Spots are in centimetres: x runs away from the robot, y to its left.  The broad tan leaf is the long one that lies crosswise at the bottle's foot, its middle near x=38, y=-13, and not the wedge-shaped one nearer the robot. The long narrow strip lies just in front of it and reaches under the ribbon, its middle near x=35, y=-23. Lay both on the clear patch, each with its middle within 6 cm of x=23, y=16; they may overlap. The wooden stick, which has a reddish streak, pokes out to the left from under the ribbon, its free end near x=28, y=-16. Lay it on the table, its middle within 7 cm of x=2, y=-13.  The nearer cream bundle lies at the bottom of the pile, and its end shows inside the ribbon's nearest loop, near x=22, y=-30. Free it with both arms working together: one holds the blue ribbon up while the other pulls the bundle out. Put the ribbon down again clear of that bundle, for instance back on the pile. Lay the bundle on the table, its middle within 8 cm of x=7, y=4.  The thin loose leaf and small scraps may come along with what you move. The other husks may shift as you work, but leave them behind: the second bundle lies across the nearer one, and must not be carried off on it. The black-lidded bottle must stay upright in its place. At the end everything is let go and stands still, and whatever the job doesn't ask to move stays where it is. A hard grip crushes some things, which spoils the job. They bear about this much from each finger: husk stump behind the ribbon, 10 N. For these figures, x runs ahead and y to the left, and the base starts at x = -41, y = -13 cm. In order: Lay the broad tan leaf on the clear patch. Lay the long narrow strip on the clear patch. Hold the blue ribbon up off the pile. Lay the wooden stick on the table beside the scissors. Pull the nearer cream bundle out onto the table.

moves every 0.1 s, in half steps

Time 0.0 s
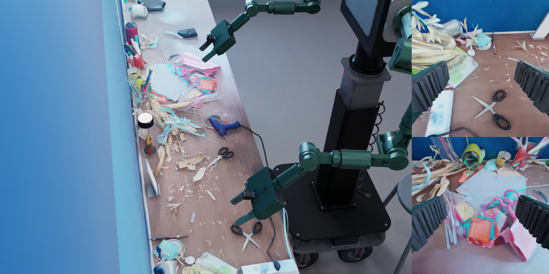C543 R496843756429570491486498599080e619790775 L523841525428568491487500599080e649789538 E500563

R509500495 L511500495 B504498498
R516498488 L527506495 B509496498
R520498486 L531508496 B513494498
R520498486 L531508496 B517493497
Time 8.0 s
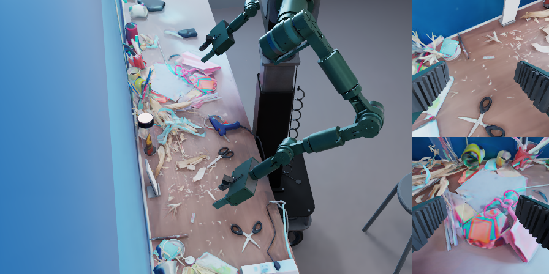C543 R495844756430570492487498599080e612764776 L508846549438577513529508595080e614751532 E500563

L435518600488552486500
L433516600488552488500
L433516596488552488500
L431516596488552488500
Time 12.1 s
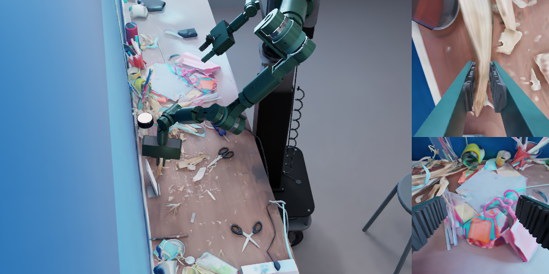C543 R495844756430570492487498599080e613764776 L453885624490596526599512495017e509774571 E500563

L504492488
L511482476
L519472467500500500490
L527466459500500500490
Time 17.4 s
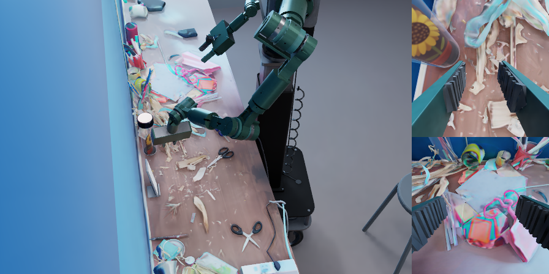C543 R495844756429570492487498599080e613764776 L461873641486588546596500529038e521779564 E500563

hold
hold
L500518504502498502492
L498536508504496504492
L496542516504496504500
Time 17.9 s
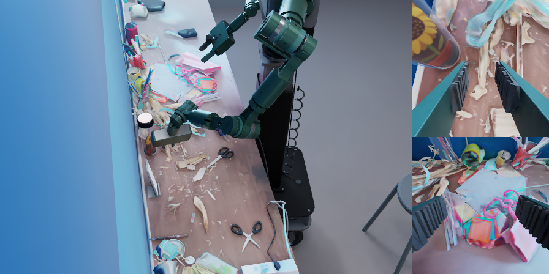C543 R495844756429570492487498599080e613764776 L460877642483587547595502531032e521780567 E500563

L495546522
L495536522
L493526522
L496512514
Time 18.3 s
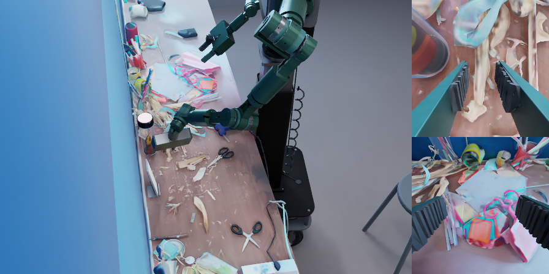C543 R495844756429570492487498599080e613764776 L460885646483586547595502531032e520780576 E500563

L500502506
hold
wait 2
L500502500
hold
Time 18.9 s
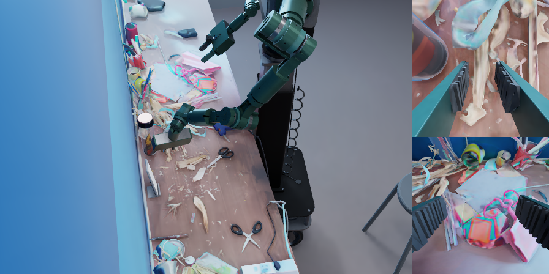C543 R495844756429570492487498599080e613764776 L460885646483586547595502531032e520780577 E500563

L500502500
L500504500
L500500500
L500500500
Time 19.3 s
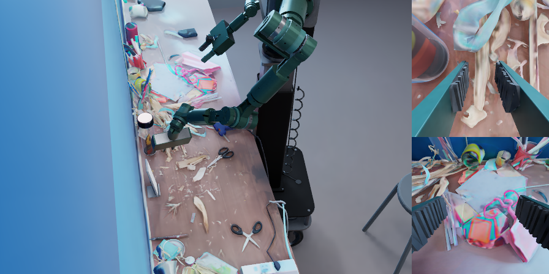C543 R495844756429570492487498599080e613764776 L459885647483586548595502532032e520780577 E500563

hold
hold
hold
hold
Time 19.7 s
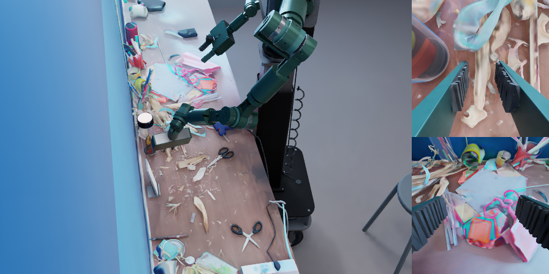C543 R495844756429570492487498599080e613764776 L459885647483586548595502532032e520780577 E500563

L500502500500500500469
L500502500500500500469
L500500500500500500479
L500500500500500500483
